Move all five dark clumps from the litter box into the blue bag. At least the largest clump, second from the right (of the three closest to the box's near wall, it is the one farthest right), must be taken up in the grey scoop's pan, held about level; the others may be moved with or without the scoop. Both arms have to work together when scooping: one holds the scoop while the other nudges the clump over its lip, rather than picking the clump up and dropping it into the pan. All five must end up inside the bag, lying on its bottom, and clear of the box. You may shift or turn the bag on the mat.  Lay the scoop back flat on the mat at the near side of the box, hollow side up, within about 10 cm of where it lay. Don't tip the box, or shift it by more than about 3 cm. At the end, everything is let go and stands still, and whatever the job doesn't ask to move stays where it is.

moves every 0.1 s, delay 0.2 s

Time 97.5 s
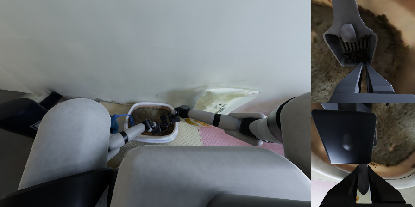C547 R533663348495600505473493596022e589574285 L508685337542590511525500403009e441594274

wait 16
R501501500500500501490 L496499500500500502500
R502500500500499502490 L493496499499500503500
R505497501499499504490 L489488498499501505500
R509493503498500506490 L488482497498501506500
R507491504499501506490 L484485497498501506500
R505492502500501504490 L480493495498501506500
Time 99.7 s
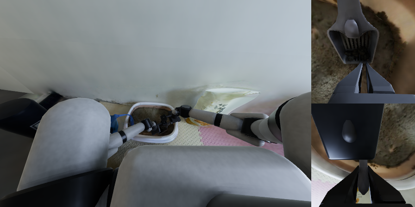C547 R533662347490599503472494596022e590573285 L505682336537592510526500403009e438592274

R503493500500500504490 L479500492497501506500
R503492501499499504490 L483500492497501504500
R506492502499501504490 L493491497499501500500
R506492500498502505490 L498483500500501498500
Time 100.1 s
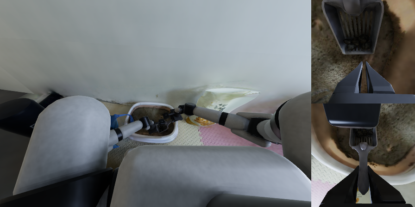C547 R534659348484599502472494596022e594571283 L498678335530595509526501403009e434588275

R508493499498503506490 L501474504500501495500
R510496497497503506490 L500468506501501493500
R508499497498502504490 L498476506501501495500
R507498497498503504490 L499477505501502495500
